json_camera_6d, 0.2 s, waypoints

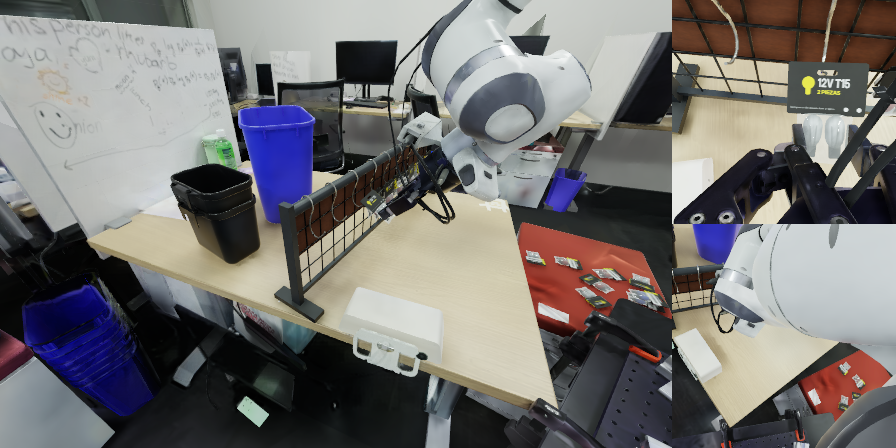R 112 -31 575, -56 47 69, 50 -47 73, 36. Camera 460, -1 -84 -54
{"arm": {"position": [0.112, -0.031, 0.575], "rotation": [-0.664, -0.747, -0.031, 0.498, -0.473, 0.727], "gripper": 0.036}}

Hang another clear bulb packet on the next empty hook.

{"arm": {"position": [0.109, -0.025, 0.582], "rotation": [-0.664, -0.747, -0.031, 0.499, -0.474, 0.725], "gripper": 0.026}}
